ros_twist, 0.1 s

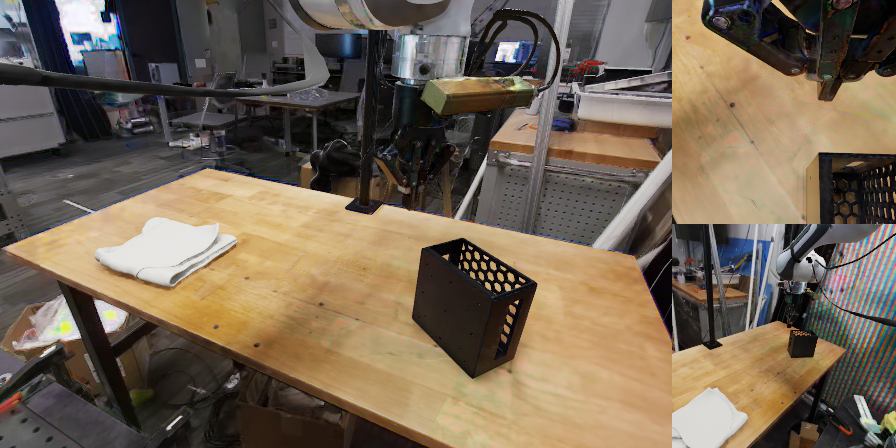R 557 -236 194, 1 2 -100, 83 -56 0, 1. Camera 63 -371 408, 79 41 -45, 47 -88 2

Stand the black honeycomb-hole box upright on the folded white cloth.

twist: {linear: {x: -0.040, y: -0.069, z: -0.015}, angular: {x: -0.01, y: 0.01, z: -0.06}}
gripper: {position: 0.041}
